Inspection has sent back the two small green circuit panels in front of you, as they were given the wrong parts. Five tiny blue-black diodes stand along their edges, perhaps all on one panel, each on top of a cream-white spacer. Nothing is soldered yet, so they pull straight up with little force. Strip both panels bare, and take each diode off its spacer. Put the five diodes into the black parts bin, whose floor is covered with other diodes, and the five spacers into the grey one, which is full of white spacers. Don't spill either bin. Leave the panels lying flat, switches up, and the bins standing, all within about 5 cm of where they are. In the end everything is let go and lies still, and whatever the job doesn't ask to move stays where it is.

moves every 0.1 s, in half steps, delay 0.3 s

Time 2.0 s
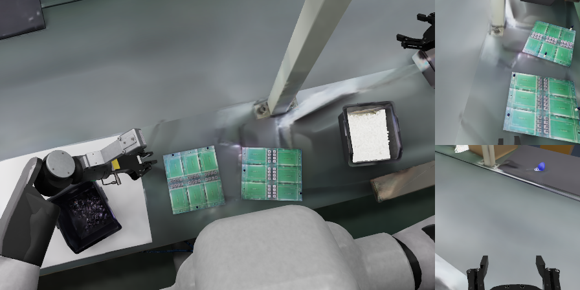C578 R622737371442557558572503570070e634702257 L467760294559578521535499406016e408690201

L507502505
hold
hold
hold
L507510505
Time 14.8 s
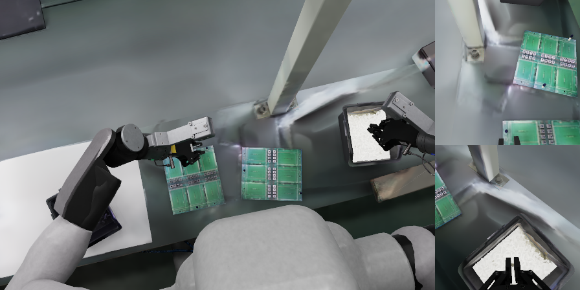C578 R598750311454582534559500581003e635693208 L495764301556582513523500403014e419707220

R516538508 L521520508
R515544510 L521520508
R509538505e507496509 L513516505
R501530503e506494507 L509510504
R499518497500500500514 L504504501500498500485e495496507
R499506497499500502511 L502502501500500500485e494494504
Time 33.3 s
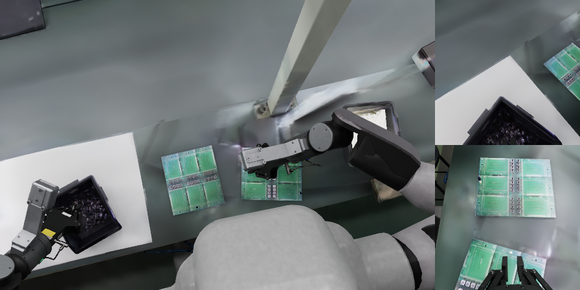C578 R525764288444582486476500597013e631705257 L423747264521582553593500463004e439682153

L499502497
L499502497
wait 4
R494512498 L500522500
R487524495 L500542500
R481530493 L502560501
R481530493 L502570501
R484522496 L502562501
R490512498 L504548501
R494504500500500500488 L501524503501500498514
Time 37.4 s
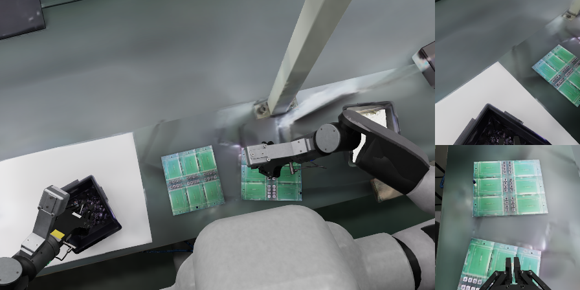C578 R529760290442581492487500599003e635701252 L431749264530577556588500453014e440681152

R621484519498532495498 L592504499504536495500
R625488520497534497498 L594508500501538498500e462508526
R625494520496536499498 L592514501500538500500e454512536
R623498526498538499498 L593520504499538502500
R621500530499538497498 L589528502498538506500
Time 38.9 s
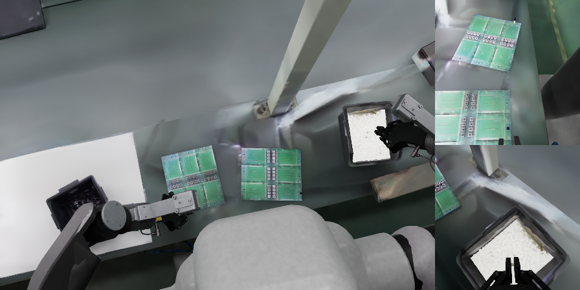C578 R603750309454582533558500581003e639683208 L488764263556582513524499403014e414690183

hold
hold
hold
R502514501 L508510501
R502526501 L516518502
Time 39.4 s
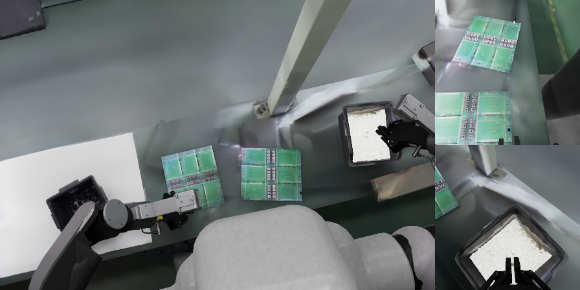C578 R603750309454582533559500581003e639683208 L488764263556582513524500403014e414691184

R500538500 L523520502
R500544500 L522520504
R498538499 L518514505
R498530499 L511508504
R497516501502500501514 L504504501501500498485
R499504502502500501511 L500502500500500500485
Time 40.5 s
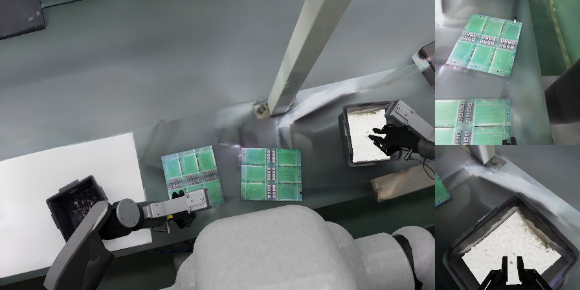C578 R603760309454582534559500581012e639685209 L493769264556582513524500403004e417697185

hold
R500492500 L500494500
R500484500 L500486500
R500468500 L500474500
R499456497 L499468497
R501456498 L499470497
R501464498 L499474497
R500482500 L500486500
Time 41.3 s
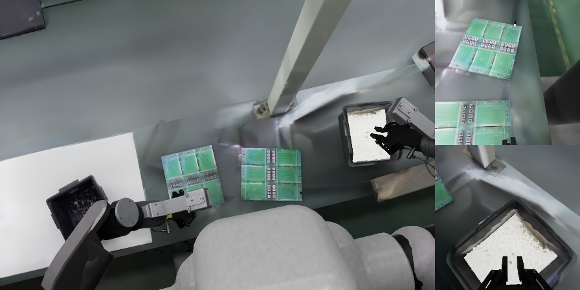C578 R603756310454582533559500581012e639685209 L493766264556582514523500403004e417696185

R500494500 L500496500
hold
hold
R478498496501494503500 L490494498501498498497
R458498492504488506500 L481486499500496494497
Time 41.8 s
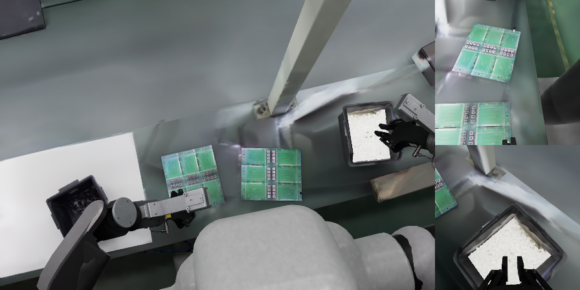C578 R604750310454582534559500581012e639684208 L493762264556582514523500403004e415694185

R420500484506476511500 L460478498502492490497
R394500481508468514500 L445472498504488489497
R379498475506464513500 L432474493504484491497
R375498473504462512500 L431476491502482490497
R373500468505464510500 L426478491501478492497
R374502465503466508500 L425478495501476492497
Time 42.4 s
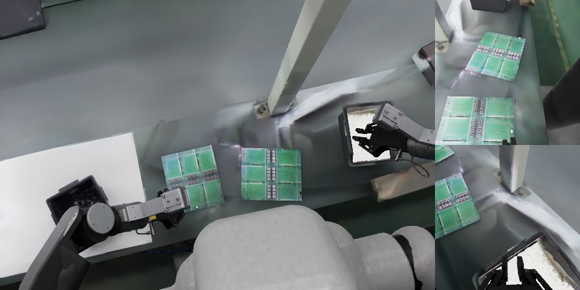C578 R586750306442577528543500590012e640684211 L486755265562576520529501404004e414685178

R375504458502468507500 L427482495502474494497
R377506457502468505500 L424486497501472498497
R379508451501470503500 L424488497500470500497
R380510450502472501500e491538584 L422490498500470500497
R381512448503474499500e473562575 L424494497497468501497
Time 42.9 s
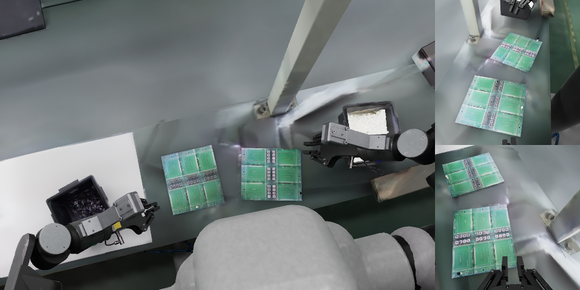C578 R555752297431571510515500599012e643687224 L468749264562571533547500412004e424680163

R380510450503474497500 L422500496496466505497
R381510448503476497500 L422500496495464507497
R380510445501478496500 L422502496493462506497
R381512441502482494500 L424500497491462507497
R386516441504484491500 L427500495491460507497
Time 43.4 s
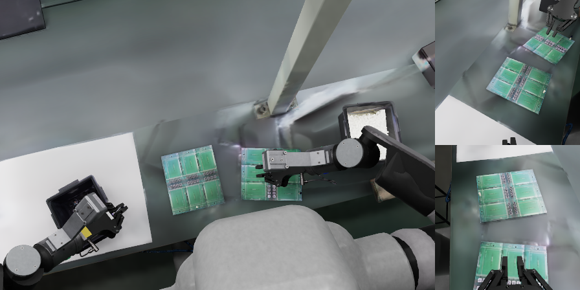C578 R527757283433574495493500600012e638699243 L449747263549573548569500428004e435680154

R401516440502486490500 L437498497491464507497
R411514447503488493500 L446500496489468506497
R440510462502490494500 L461498500492478503497
R459506473501494496500 L476496501495486502497
R482504491 L487498501499494502497
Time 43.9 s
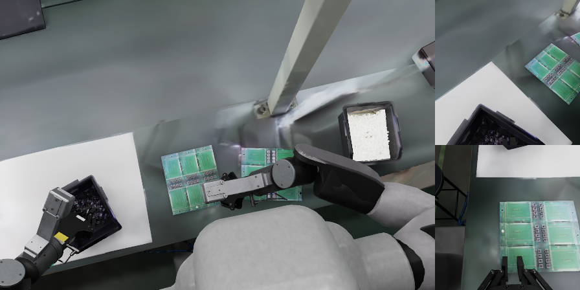C578 R501763269442580488480500598012e618718254 L431748262527580554590500455004e442681151

R493500495 L497496503e506510500
hold
hold
hold
hold
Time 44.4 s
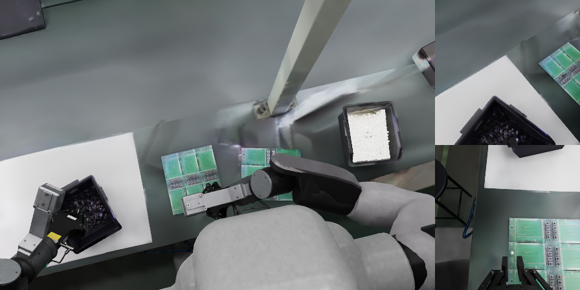C578 R494764264444582486476500597012e609722257 L426748262521582553593500463004e442682151

R492512499 L500522500
R485524499 L500542500
R482530495 L501560498
R483532494 L500570500
R488524493 L502562501
R492514493 L502548501
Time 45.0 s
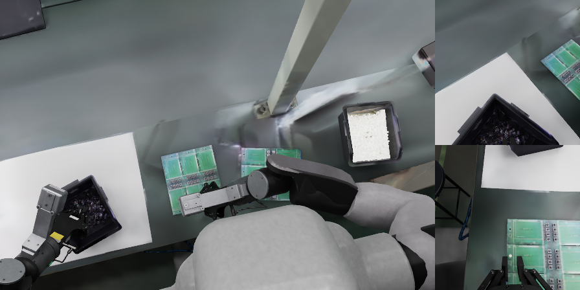C578 R493767264444582487476499597012e608723257 L426753262521582554593500463004e442684152

R495506496500500500488 L500524500500500500514
R497502497500500500488 L500506500500500500512
R499500497498500499495 L499500502500500500509
hold
hold
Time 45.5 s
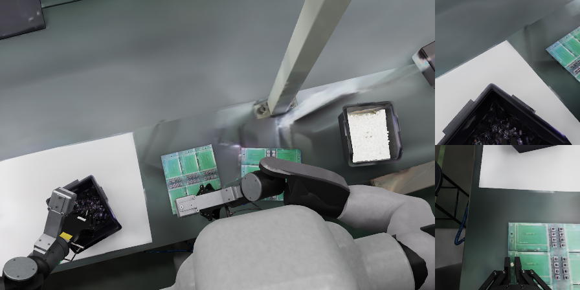C578 R490772264444582487476499597004e605725256 L426764262521582553593500463010e441686153

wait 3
R501498498 L499488502
R500494500 L500476500
R500482500 L502454501
R499472502e495502496 L500438500
R497468501e495504496 L500440500
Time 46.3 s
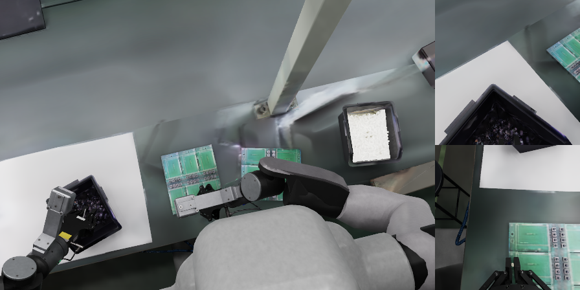C578 R490772263445582486476500597003e605725256 L426763262521582553593500464015e441686153

R498468499 L498450499
R498480499 L501472498
R499492504 L500490500
hold
hold
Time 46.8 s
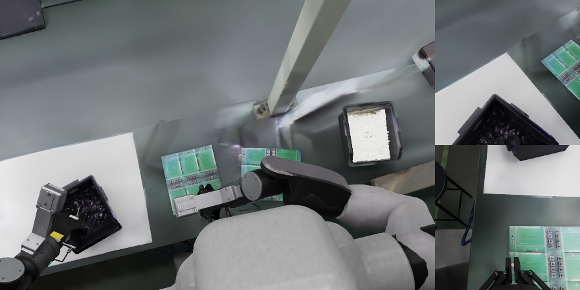C578 R490765263445582486476501597003e605725256 L426750262521582554593500463015e442683152

R515494510500502504498 L519500505503508499500
R530488516500502506498 L539498511505516498500
R564482529499508508498 L576500521508530495500
R587476540498510512498 L601500526511540494500
R604478548498514510498 L618500528511544494500
R609480551499516508498 L621500530509546493500
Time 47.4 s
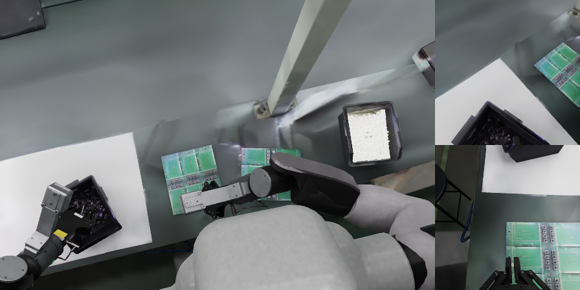C578 R494763265441580486477500597003e610722254 L432750264526580554590500456015e440683153

R611480547499516508498 L625500527507544492500
R612484548500518506498 L624500524507542494500
R613488546499520502498e566412440 L625502520507540494500
R614490544500520500498e552414438 L626504518504540495500
R612492543500522500498 L625506516503538497500
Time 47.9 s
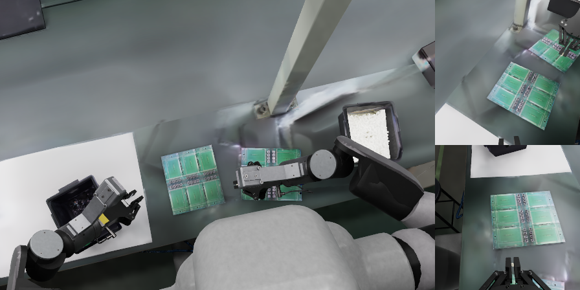C578 R518755277431572493489500599003e633706241 L461750271550574545567499426015e429684161

R614496544499522497498 L623508515503536499500
R615498542498524495498 L624510511502532501500
R613498546498528495498 L624508511502530501500
R611498547498530495498 L629508509502530501500
R610498549498530493498 L629510509501528503500
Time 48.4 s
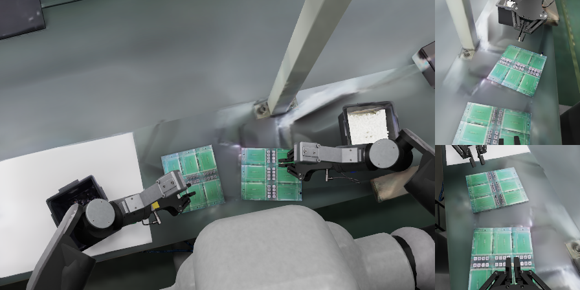C578 R545751290429570506507499600003e643689226 L492753274564572528541499409015e417693182

R610498549497530492498 L630512503500524504500
R610500549497532490498 L629514500500524506500
R610502549496532488498 L627516493499522508500
R606502547494532489498 L622518494501520509500
R594500545495530490498 L609518489501518509500
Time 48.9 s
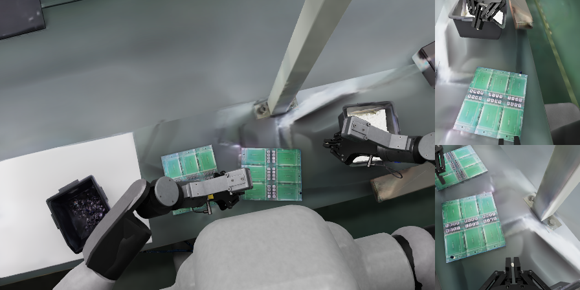C578 R573750302437574522532500595003e641685214 L523758274565575512518500402015e428715204

R582500538495528490498 L596518490500514511500
R556498528497520492498 L567512494499510508500
R537498521498512495498 L545506496500506504500
R517498511 L519504501
R507498505 L509500499
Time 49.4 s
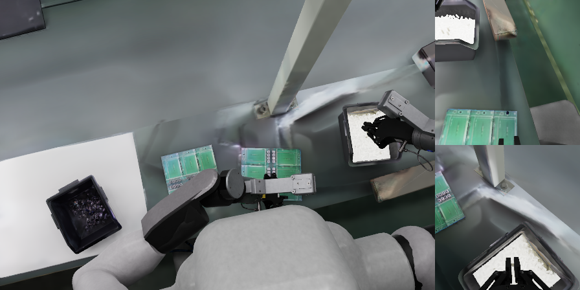C578 R596750312451581532556501583003e641685212 L549764272559581503504500400015e444725223

hold
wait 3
R501512503 L512508502
R500526504 L521516506
R500538506 L528520504
R500544506 L530522501
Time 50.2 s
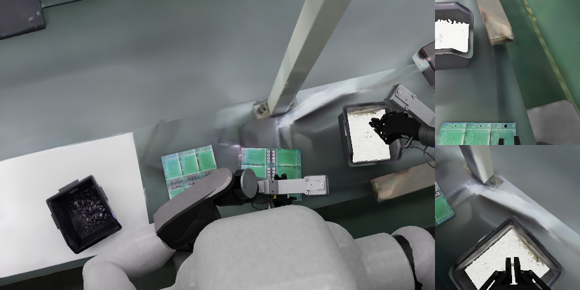C578 R599750314454582534559500581003e641686213 L554765272557582502503500400015e449726227

R499538502 L523516496
R500530500 L515510495
R500514500500500500514 L507504498498500499485
R500504500500500500511 L503502497498500499485
R499500502500500500508 L501500498500500500494
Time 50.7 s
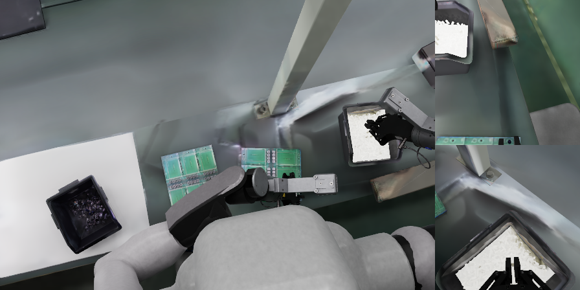C578 R600759315454582534559500581003e641687215 L559769273557582502503501400015e454727228

hold
hold
hold
hold
hold
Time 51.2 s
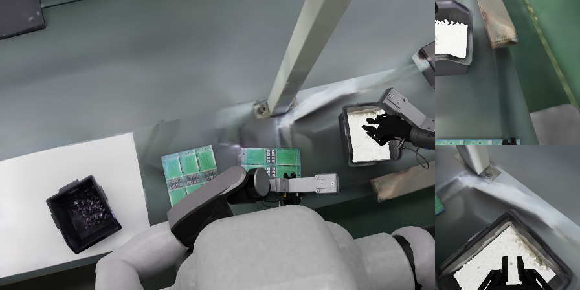C578 R600760316454582534559500581013e641687215 L560769273557582502503500400003e455728228

R500492500 L501492498
R500484500 L501486498
R498468499 L500476500
R499456497 L501468503
R501458498 L501466503
R501464498 L501470503
R501480498 L501484503
R500494500 L501494503
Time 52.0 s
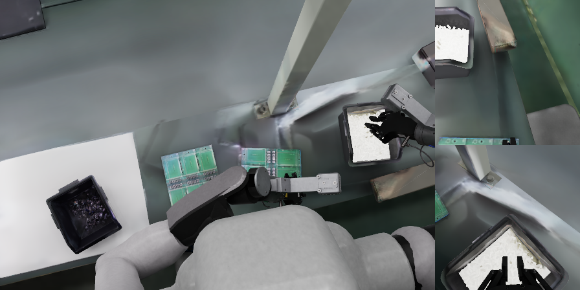C578 R600754316454582534559500581013e641686215 L560765273557582502503500400003e454727229

hold
hold
R493500491500496500500 L481494504499500497497
R487500484500492500500 L462490505500498494497
R474500473500484500500 L420484512502492490497
R467500464500480500500 L393478510501488487497
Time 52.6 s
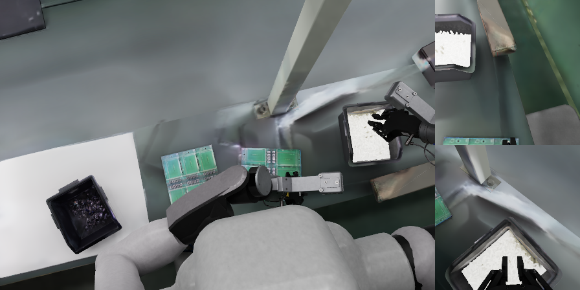C578 R600750316454582534559500581013e641686214 L559761273557582502503500400003e453726229

R461500457500478500500 L373478513501484487497
R460500454500476500500 L369480512500484489497
R460502454500476500500 L363482510501482492497
R460502453498476499500 L364482508500480494497
R459502452498476499500 L364486501500478496497e429422411
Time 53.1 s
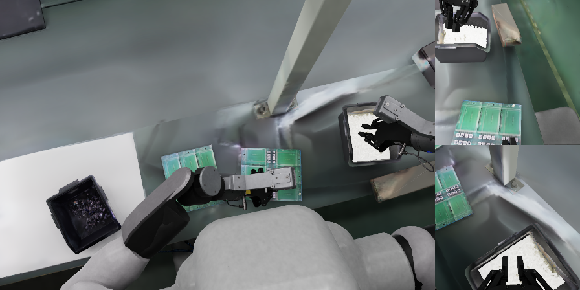C578 R592750308449582527546500589013e641683212 L537755275566575507510500401003e437721215

R458500454500476500500 L363488499501478498497e435410413
R458502454500476500500 L361492494501478503497
R460506454500476500500e510480508 L364492493499476502497
R460510454498476499500e510480512 L363494488499474504497
R462514453498476499500 L362498485498472506497
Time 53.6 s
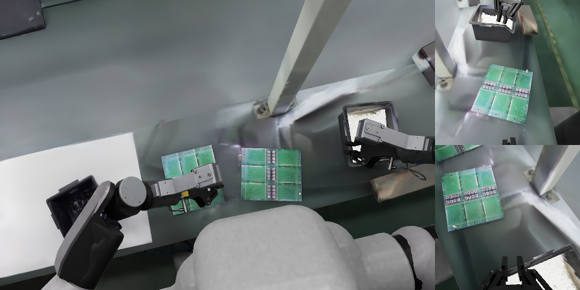C578 R582750297445582516526499597013e642680211 L504750277569570520527500404003e420704192

R462518455499476502500 L363502477495472507497
R461522457499476502500 L364502475493470506497
R463526458498474499500 L364500475493466506497
R464526460498474499500 L366500476493466508497
R465528463500476500500 L369502473492466510497
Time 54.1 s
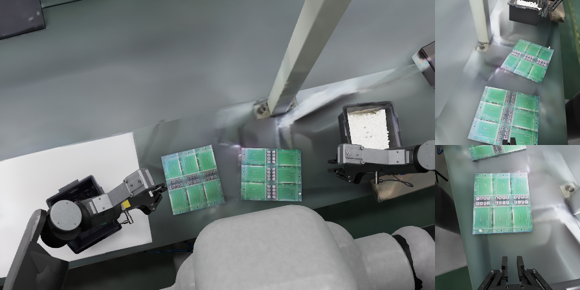C578 R572753286443582504506499600013e644677215 L471747274560572534548501412003e418685173

R467530464500476500500e509504538 L370502471492464510497
R470528467500478500500 L385502471492466510497e519472473
R474526477500482500500 L399502474492470510497e507466481
R483518483500488500500 L431502478492480505497
R491512490500492500500 L454502486494486504497
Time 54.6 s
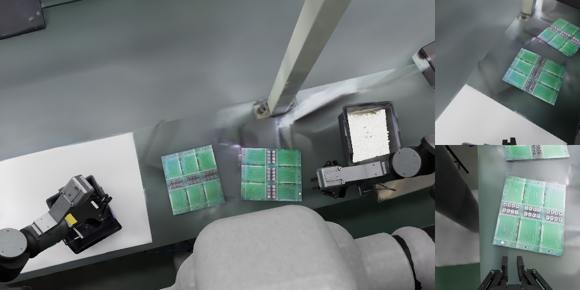C578 R564761276444582491484500599013e647676223 L439747268543578545572500430003e429683160

R495506496 L477500493497494501497
L491500496
hold
hold
hold
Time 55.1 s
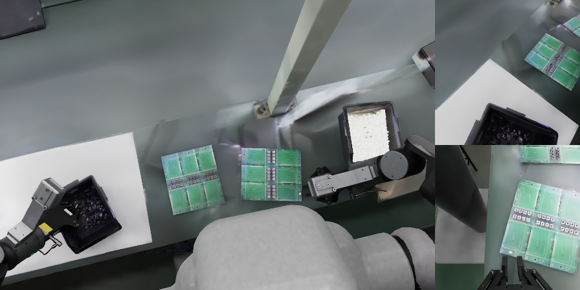C578 R561764273445582486477501597013e648676230 L426748264534582546580500440003e430679158

R493512497 L498520499
R488526493 L498540499
R484530492 L501560498
R483530494 L502570501
R488522498 L503562499
R492516499 L502548501
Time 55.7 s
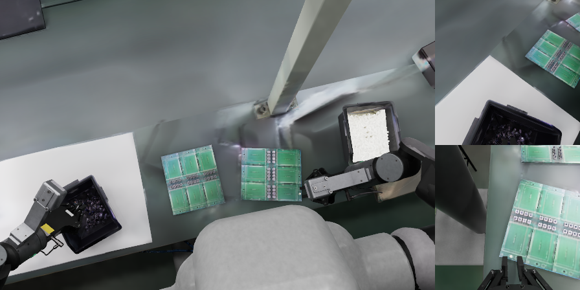C578 R559767272444582486477500597013e648677232 L425753264534582546581500441003e429680158

R497508503502500501487 L499524502500500500514
R499502502502500501487 L499508502500500500512
R500500500500500500495 L499500502501500503509
hold
hold
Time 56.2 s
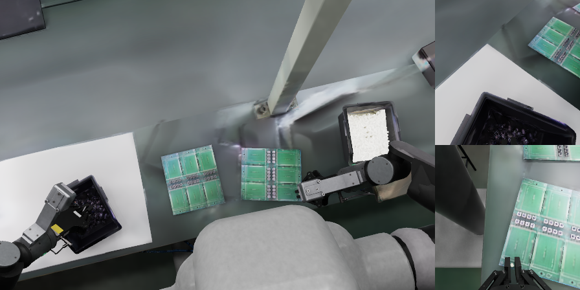C578 R557772272444582487476500597004e648679235 L425764264534582546581499441010e428682161

hold
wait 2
R500496500 L500490500
R500492500 L500480500
R500482500 L500456500
R501476498 L502438501
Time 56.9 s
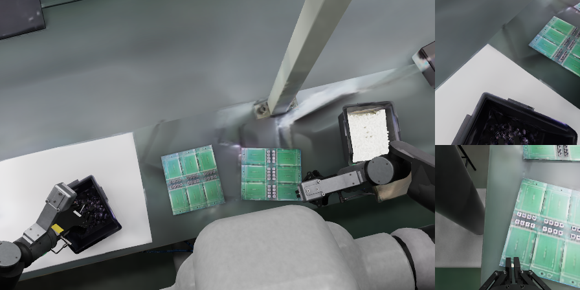C578 R557772272444582487476500597003e648679235 L425764264534582546581501441014e428682160

R501472498 L499424502500500500521
R499472497 L500418500500500500521
R499482497 L499436502502500501513
R501494498 L499458502
L501480498e496486499
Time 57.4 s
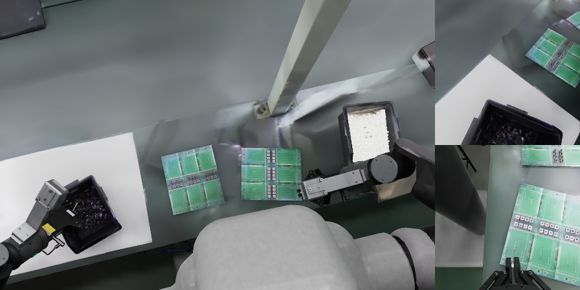C578 R557766272444582487476500597003e648677234 L425750264534582546581500441027e429679158

L500492500e494486500
hold
hold
hold
hold
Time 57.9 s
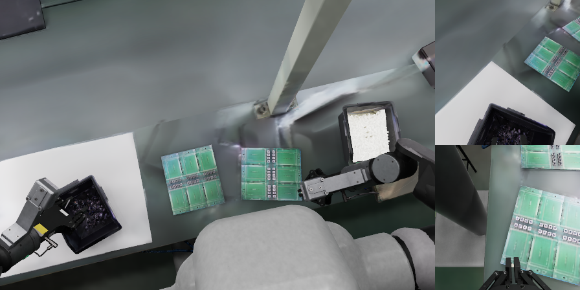C578 R557765272444582487476500597003e648677232 L425743264533582546581500441034e430677157

R511488511500506500498
R522476521500514500498
R546460543500528500498
R564448561500540500498
R582452577501546498498
R587456581501548498498
R593470587503548499498
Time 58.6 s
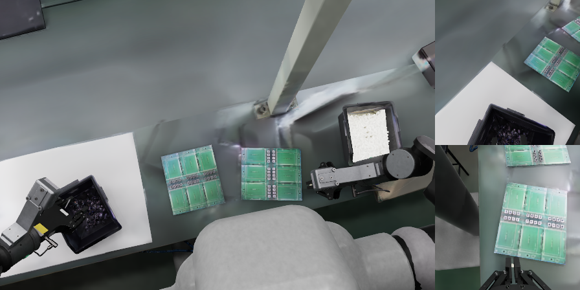C578 R563759278443582494490500599003e647677223 L425743264534582546581500441034e430677157

R595482588503546499498
R595492588501546498498
R593496587502546501498
R581498578502540501498
R572500569501536498498
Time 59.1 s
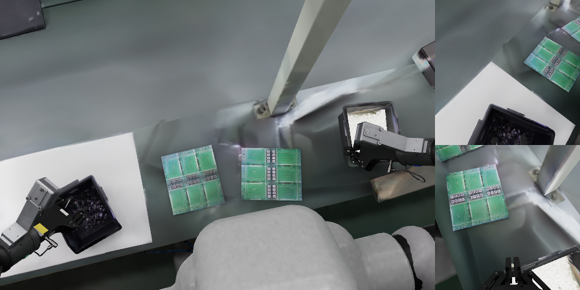C578 R585750298445582517531501595003e642680211 L425743264534582546581500441034e430677157

R549498551503524499498
R532498534502514501498
R517498517500508500498
R507498509
R500498504
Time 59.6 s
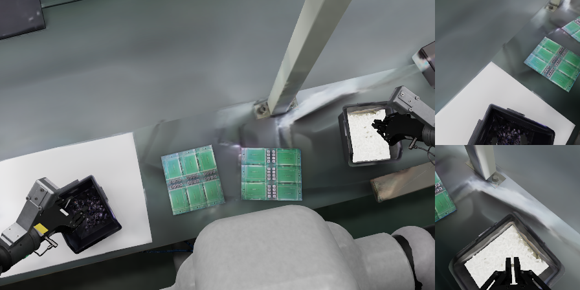C578 R602750314453582532557500582003e642684213 L425743264534582546581500441034e430677157

hold
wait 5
R500512500
R500526500
R500538500
R500544500
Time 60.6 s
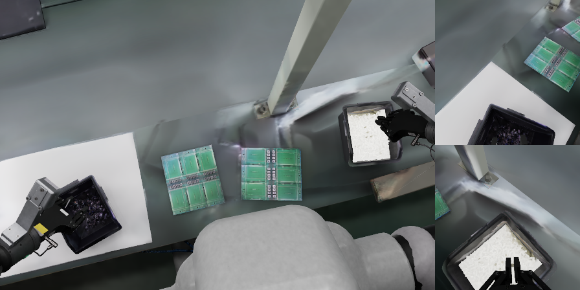C578 R603750316454582534559500581003e642685214 L425743264534582546581500441034e430677157

R500538500
R501530498
R503516499500500500514
R503508499500500500511
R502502501500500500508
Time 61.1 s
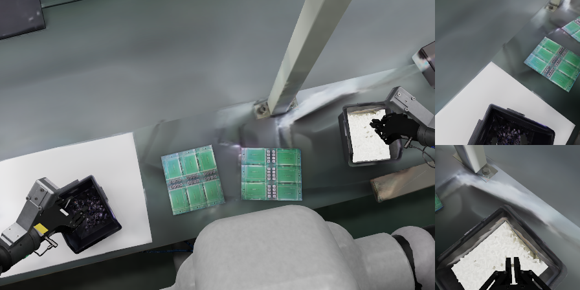C578 R603759316454582534559500581003e642686215 L425743264534582546581500441034e430677157

hold
hold
hold
hold
hold
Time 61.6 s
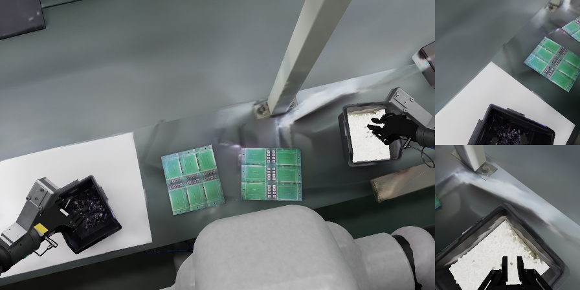C578 R603760316454582534559500581013e642686216 L425743264534582546581500441034e430677157

R500492500
R500484500
R500464500
R499450497
R500438500501500498523
R500434500500500500523
R500448500502500501514
R502466501
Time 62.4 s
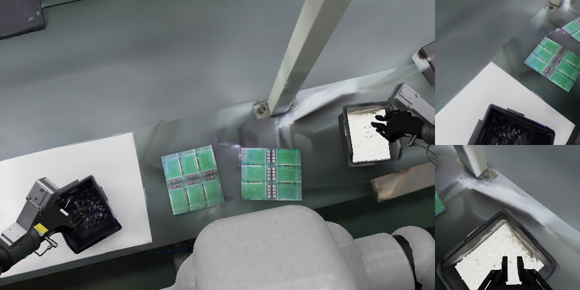C578 R603752316454582534559500581017e642685215 L425743264534582546581500441034e430677157

R499484497
R499494497
hold
hold
hold
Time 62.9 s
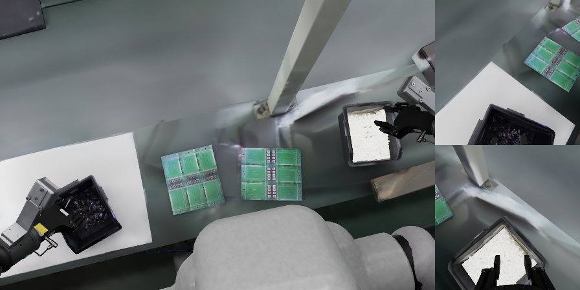C578 R603743316454582534559500581035e642684214 L425743264534582546581500441034e430677157

hold
hold
hold
hold
hold
